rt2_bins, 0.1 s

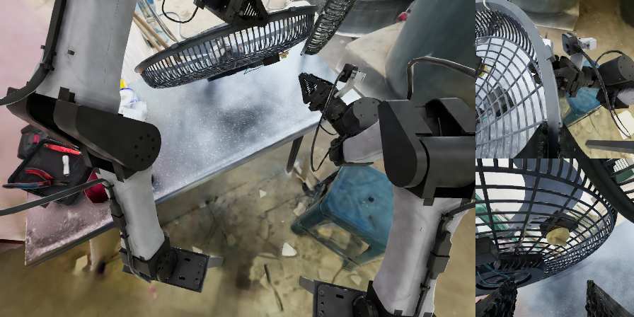R 522 -56 135, 72 67 19, 62 -49 -61, 48. L 445 57 333, 32 -69 -65, -79 -58 23, 8. Camera 57 -2 557, 42 18 -89, 20 -97 -10

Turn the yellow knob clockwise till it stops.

0 122 121 130 121 131 123 121 125 127 126 129 126 128 255
